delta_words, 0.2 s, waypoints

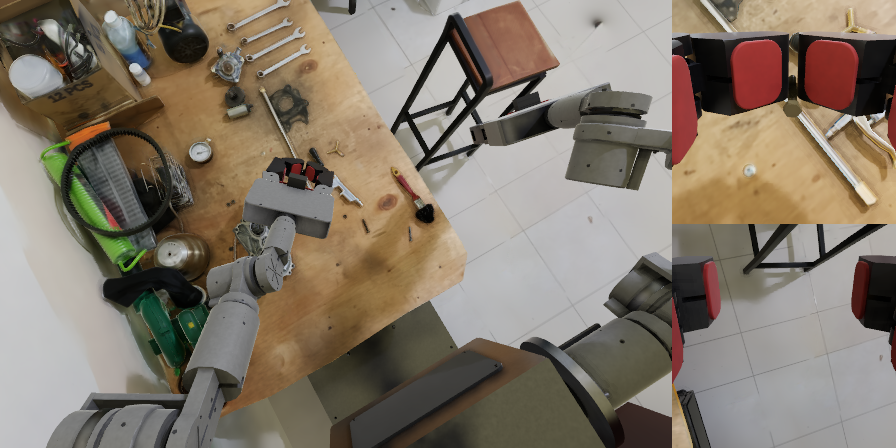R 397 829 389, 14 92 37, 94 -24 26, 106. L -78 951 331, 6 74 67, 96 15 -25, 2. Camera 1056, 1 98 18, 100 -1 0

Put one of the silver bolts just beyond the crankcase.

R open 1 L left 100 down 45 near 32 tipnear 9 ccw 16 tipright 7 close 2
